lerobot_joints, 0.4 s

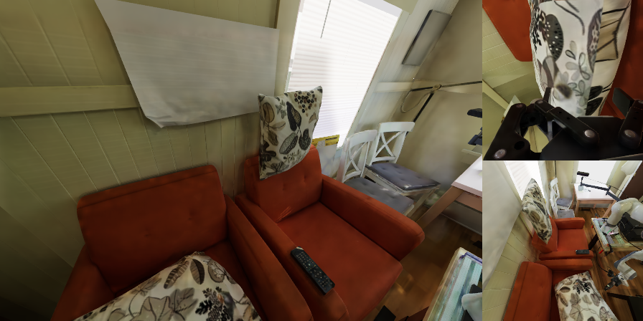R joints 113 85 -23 -79 -85 122 94, 179 660 -173, 89 43 -17, -29 24 -93, 87. Camera 256 663 548, 73 -45 -52, -50 -86 3
{"j1.pos": 113.1, "j2.pos": 85.3, "j3.pos": -23.0, "j4.pos": -79.4, "j5.pos": -85.4, "j6.pos": 121.6, "j7.pos": 94.0, "grip.pos": 99}

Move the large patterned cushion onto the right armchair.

{"j1.pos": 112.0, "j2.pos": 87.5, "j3.pos": -22.5, "j4.pos": -78.5, "j5.pos": -88.4, "j6.pos": 122.3, "j7.pos": 95.3, "grip.pos": 99}
